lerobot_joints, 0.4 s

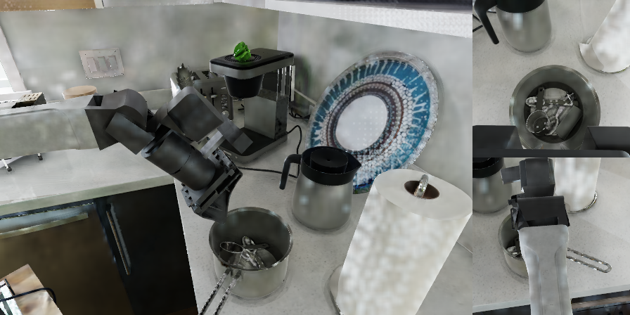R joints -4 126 129 -54 -6 -9, 536 -25 177, 63 6 -78, 11 -99 1, 20. Camera 461 -413 540, 24 82 -52, 96 -29 -2
{"j1.pos": -3.9, "j2.pos": 126.2, "j3.pos": 128.8, "j4.pos": -53.8, "j5.pos": -6.0, "j6.pos": -8.6, "grip.pos": 27}

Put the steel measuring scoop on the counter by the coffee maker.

{"j1.pos": -4.3, "j2.pos": 134.0, "j3.pos": 137.8, "j4.pos": -59.9, "j5.pos": -6.8, "j6.pos": -9.4, "grip.pos": 27}
